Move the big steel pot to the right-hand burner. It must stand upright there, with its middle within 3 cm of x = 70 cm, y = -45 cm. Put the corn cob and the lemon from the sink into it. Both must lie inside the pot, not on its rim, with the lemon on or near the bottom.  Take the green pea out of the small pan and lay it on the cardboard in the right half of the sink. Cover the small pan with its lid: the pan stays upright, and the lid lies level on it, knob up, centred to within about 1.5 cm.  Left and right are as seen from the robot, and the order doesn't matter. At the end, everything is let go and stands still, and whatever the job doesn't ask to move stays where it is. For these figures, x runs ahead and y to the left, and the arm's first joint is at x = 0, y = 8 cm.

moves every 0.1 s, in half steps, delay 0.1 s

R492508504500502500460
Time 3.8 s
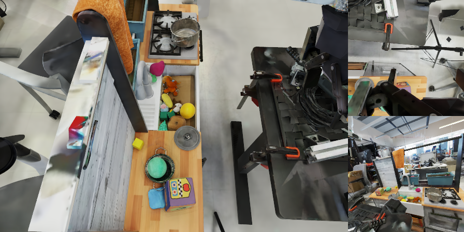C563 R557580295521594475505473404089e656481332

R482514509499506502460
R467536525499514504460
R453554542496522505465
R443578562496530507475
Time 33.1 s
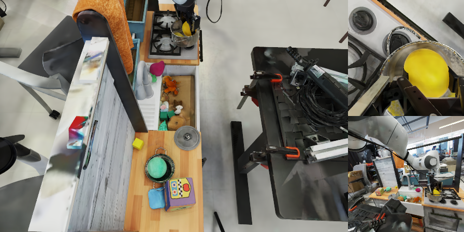C563 R512675444516599502557492418056e583554374

R493512508501500504516
R494508506501500503516
R496504505499500502510
R495500503
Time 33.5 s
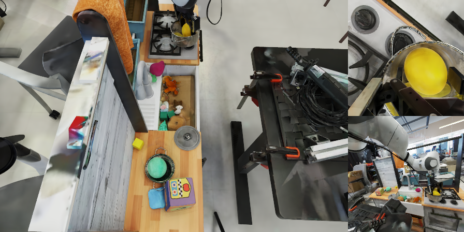C563 R512676445515599503557494418072e583555374

hold
hold
hold
R503500497
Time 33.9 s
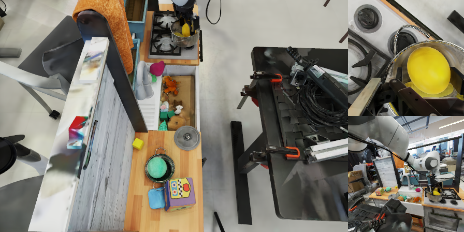C563 R511676446514599503558494418072e583555374

R503500497
R503500497
R503500497
R508486494
R514472490
R511436491
R511400493
R507390490496508507460
R507396483490514512460
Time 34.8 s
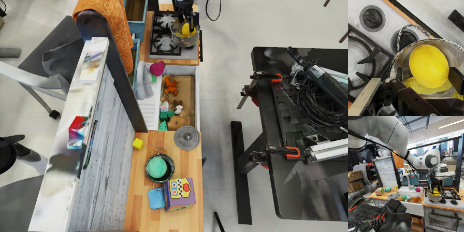C563 R510670447512599503558495418071e584552374

R521430460482524524460
R530462438475534534465
R539486424471540545475
R547494416470544549484
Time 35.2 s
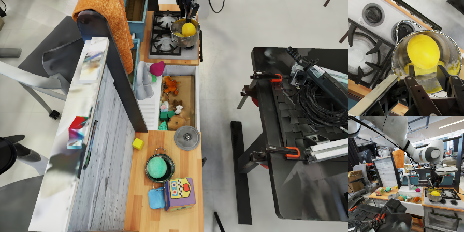C563 R508661443496600493546496411030e588539376

R549490417473542546494
R550484421475538540500
R546480433482528530500
R540478446489520522500
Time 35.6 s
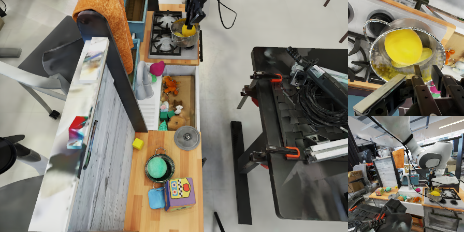C563 R511663435470594482529491405023e595530380

R533480460494512513500
R527482469498508508500
R522484476499506502500
R521486481
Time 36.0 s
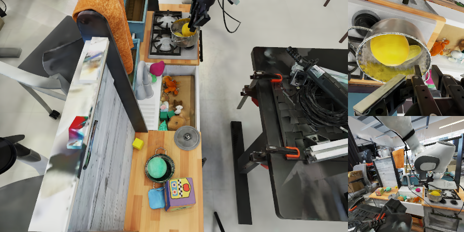C563 R513662432464591480526489404023e599526382

R519488485
R519490487
R518490489
R518492489
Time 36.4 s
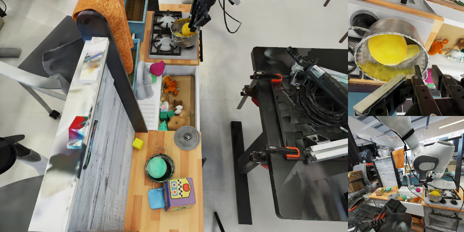C563 R513661431464591480525489404023e600525382

R514494490
R509498492
R504502495
R501504498
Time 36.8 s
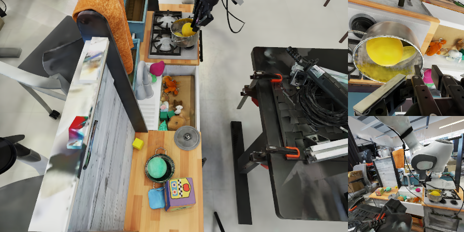C563 R516660430464591481524489403023e601523381

R498504499
R497504503
R497502503
R497502503
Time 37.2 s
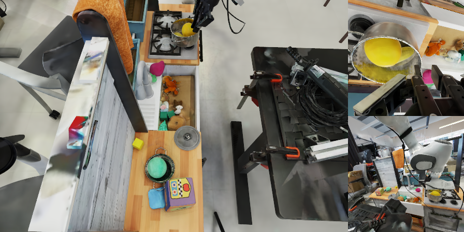C563 R516660429464591481524489404023e601522381

R497502503
R497502503
R496502505
R498502506
R498502506
R497502503
R497502503
R497504501
R497504501
R497504501
R500504500
R489516501
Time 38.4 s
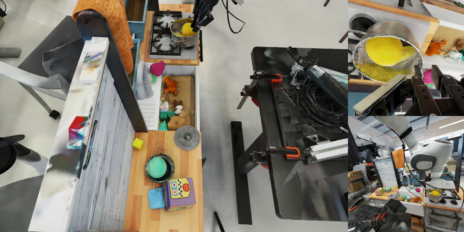C563 R515660430464592482524490403023e600523381

R481528500
R472546495497500501500
R468562490
R472564489
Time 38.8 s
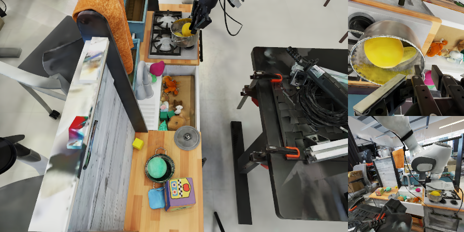C563 R513664429464591481525489404023e599527381

R474558488
R480540491
R485524493
R490508499
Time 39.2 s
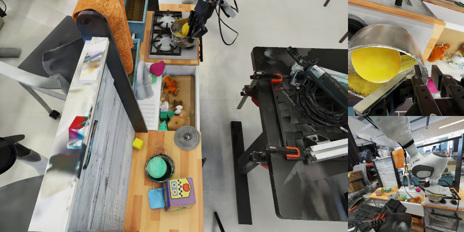C563 R511672427465592480524488404023e596532382

R491500501
R493496502
R494496500
R494496500
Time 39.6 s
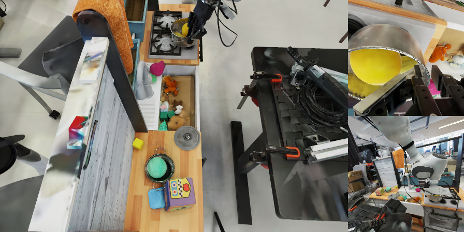C563 R511673427465591480524489404023e596533382

R496498499
R496498499499502504476
R498498499497502503476
R502500501497500501479
R504500501498500499489
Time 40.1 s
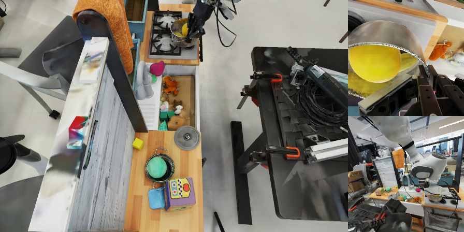C563 R510673427463591480524489404007e596533383

R504500501500500500493
R504500501500500500493
R504500501500500500493
hold
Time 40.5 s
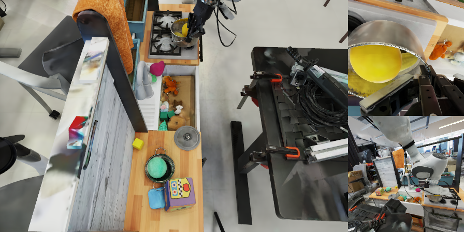C563 R510673427463591480524489404007e596533383

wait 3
R508488496
R513476493504500501493
R508452500507502504493
R502428507508502507493
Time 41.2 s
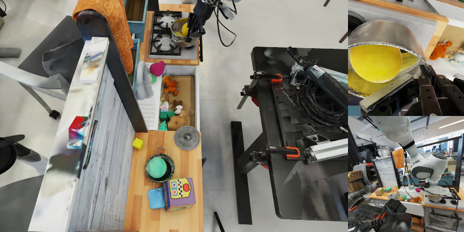C563 R510672428462591482524490403007e597533383

R478430529508508507493
R457438549506512506493
R439462569507518504493
R425482585505522504493
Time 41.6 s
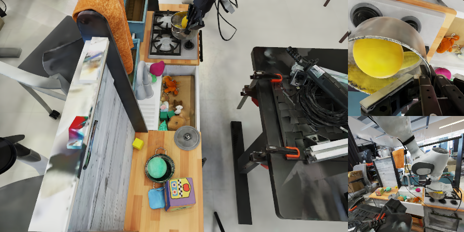C563 R507664434458590487519495402007e597532383

R415500597506524502493
R410514600504524499493
R407522596504522499493
R405524594504520499493
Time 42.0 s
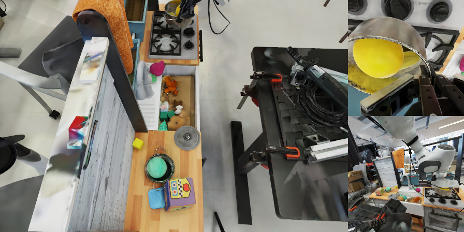C563 R499663447456589494508497400007e595538384

R418524575503516499493
R431524558503512499493
R449522534503508499493
R463516518
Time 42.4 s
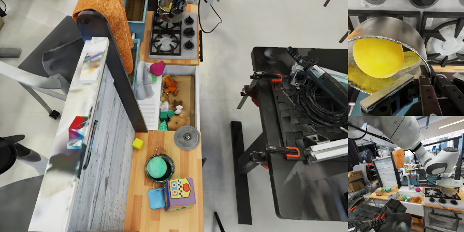C563 R491667459455589499499499400007e591552385

R472508504
R477500499
R480494496
R482490497
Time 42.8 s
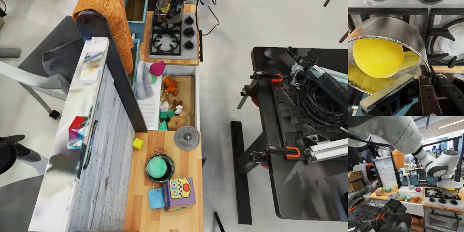C563 R489670460454589500498499400007e591558385

R485492495
R487492494
R487494494
R491498495
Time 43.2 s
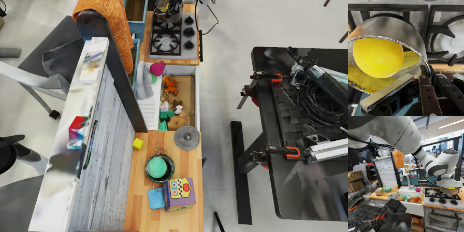C563 R487669460455589500498499400007e590559384

hold
hold
R505502504
R503500503
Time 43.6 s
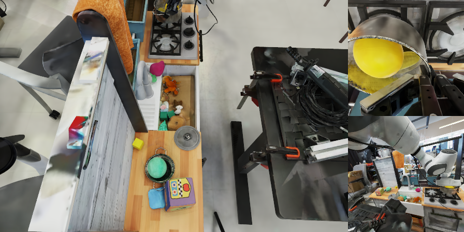C563 R487669460456590501498500400007e589560384

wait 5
R496508501502500501493
R491516503505502497493
R487526502508504496493
R485532502512506495493
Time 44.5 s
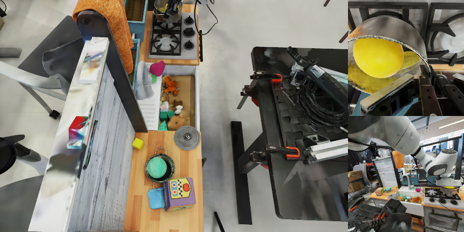C563 R486670460456590501497500400007e589561383

R485530500512504495493
R487524500511504497493
R490512505511504499493
R493506508508502500493
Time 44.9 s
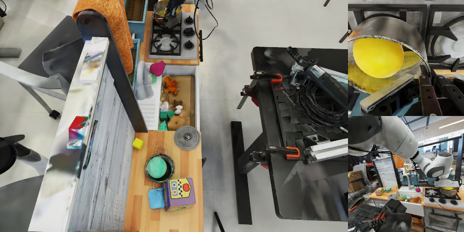C563 R485674459458591504496503400007e588564382

R496504507506502500493
R496504507506502500493
R496504505506502500493
R496504505506502500493
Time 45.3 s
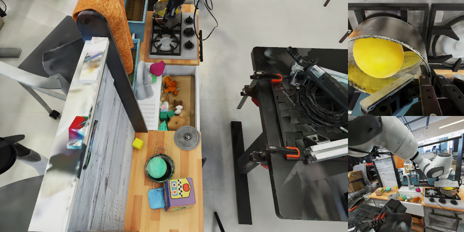C563 R485674460458591505496503400007e588565382

R497502503506502500517
R497502503504502499517
R499500502502500501517
R502500501500500500515
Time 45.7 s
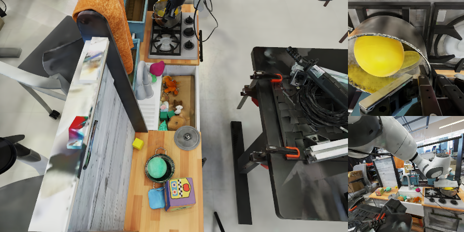C563 R484674460459591508495506400019e587566381

R504502501500500500505
R504502501
R504502499
R503502499
R503502499
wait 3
R513488493
R523476488
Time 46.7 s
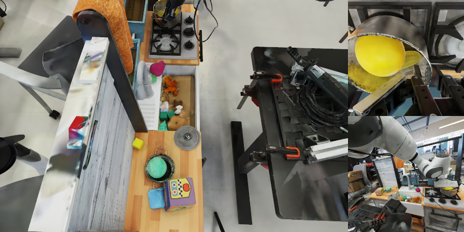C563 R485674460459591508495507400024e587565381

R540442481
R553408473
R557384453494496500500
R556376434492496500500
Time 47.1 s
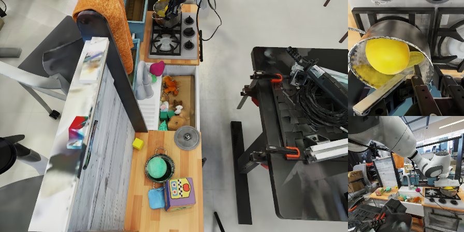C563 R489667462459590511493509401024e588555380

R548400394492496500500
R539432357494496500500
R535464316494498498500
R534484291495500496500
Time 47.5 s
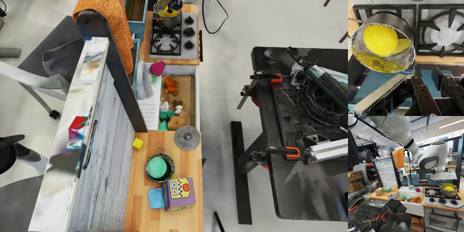C563 R491656449457590509493507400024e589537376

R535490281494504494500
R537490283494508494500
R538486292492514493540
R538484300490516493540
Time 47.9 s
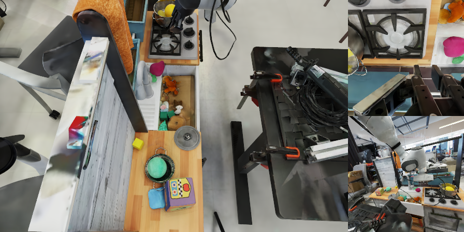C563 R491658422459591508492505400025e588527366

R534486305488520492540
R530488310486522491540
R529490316486526491532
R527492320488528492522
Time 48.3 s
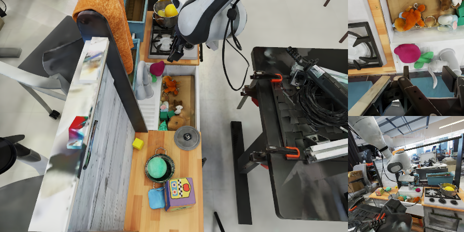C563 R493659392463593506484500401059e586521352

R524494323488528492513
R524494325488528492500
R521496326486530491500
R519496328486530491500
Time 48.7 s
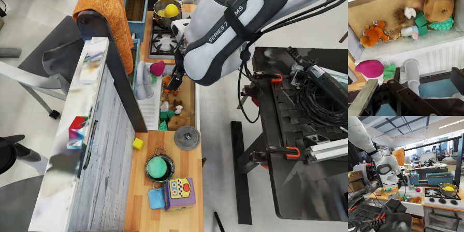C563 R493661360468595504470494405077e585518332

R515498326484530491500
R511500325484530491500
R499506330482530490500
R490512333483530488500
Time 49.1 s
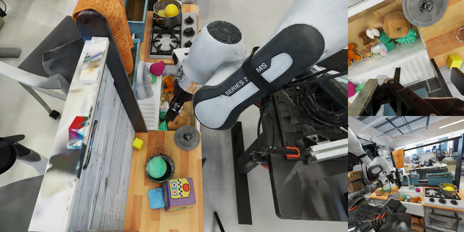C563 R494661333471596502457489410077e587519314

R470518348485530489500
R452520359485528489500
R438522384487526489500
R432522403488524490500
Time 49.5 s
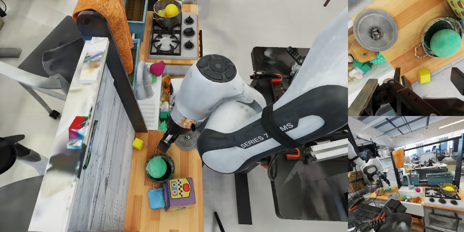C563 R490662309475597497444483419077e589523302

R441520435492518491500
R451518457494514494500
R466514475495508494500
R478510483497506495500
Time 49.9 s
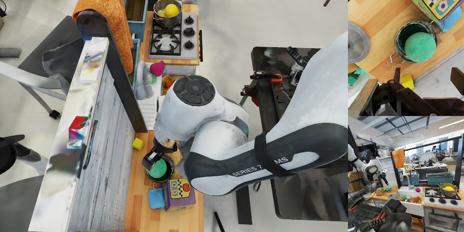C563 R482664301476597496438481424077e587529297

R487506488497504495500
R495504490499502496500
R499502491
R500502492500500494500
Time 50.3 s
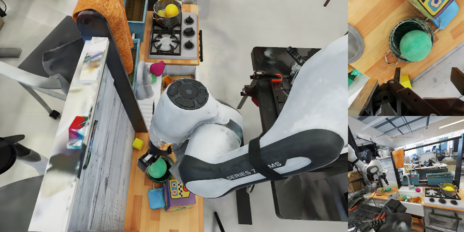C563 R480665300476597496437481425077e587531296

R502502492500500494500
R502502492
R502500494
R501502496
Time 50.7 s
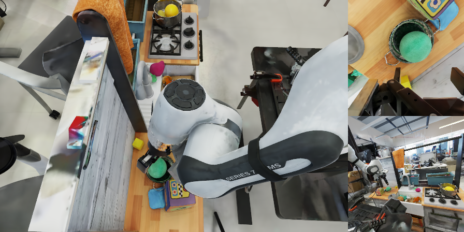C563 R480665299478597496437482425077e587532296

hold
hold
hold
hold
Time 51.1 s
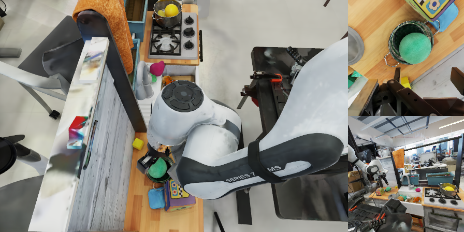C563 R481665299479598496436483425077e587532296

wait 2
R493510496500504500500
R485522493500506500500
R485554489501510498500
R485582487501514496500
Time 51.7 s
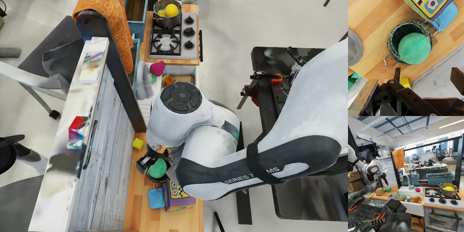C563 R480667298479598496434483427077e586535295

R490600493503512499500
R491608495503510499500
R492592498
R493574496
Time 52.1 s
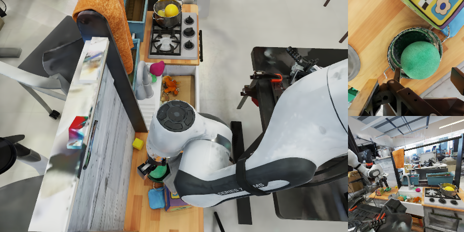C563 R481682298482598499430487430077e583545293

R491548495496502505500
R490528497496502507500
R490512497494502506500
R490504497494502506500
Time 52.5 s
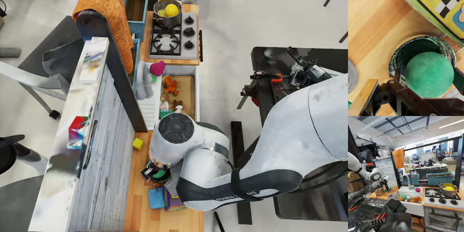C563 R481688298482598500430488430077e582551293

R490500497494502505500
R490500497494502505500
R492500498494502505500
R492502498494502505500
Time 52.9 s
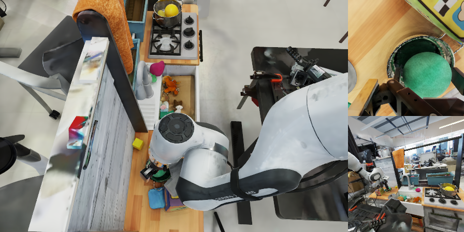C563 R481688298482598500430487430077e582551293

R494502498494502505500
R496500499
R499498497497498501460
R501498498499498502460
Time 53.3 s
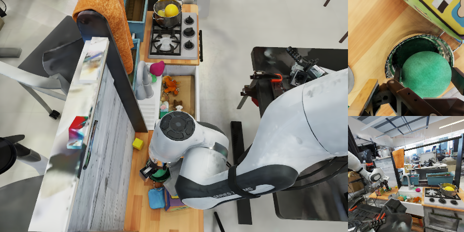C563 R480688298480598498429485431075e581551294

R501496498500498500460
R504500499501498498460
R510504501501498498460
R510504501501500498460
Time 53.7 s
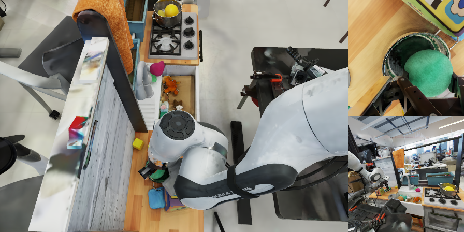C563 R479688297479598498430483431055e581551295

R510504501501500498460
R510504503
R510504503
R510504503
R510504503
R518490503
R525476506
R528440505
